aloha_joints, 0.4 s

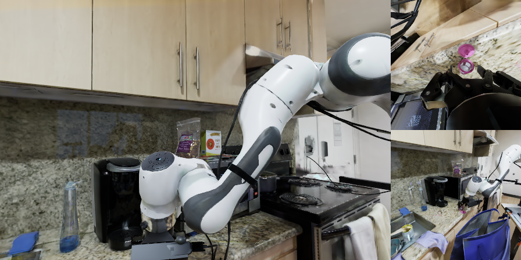R joints 0 25 12 -111 -49 139 100, 666 62 48, 29 -37 -88, 78 62 0, 74. Camera 290 522 395, 48 -87 4, -88 -48 -1
[0.003, 0.432, 0.207, -1.932, -0.858, 2.426, 1.752, 0.84]

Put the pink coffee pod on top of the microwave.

[0.006, 0.500, 0.189, -1.882, -0.878, 2.447, 1.759, 0.84]
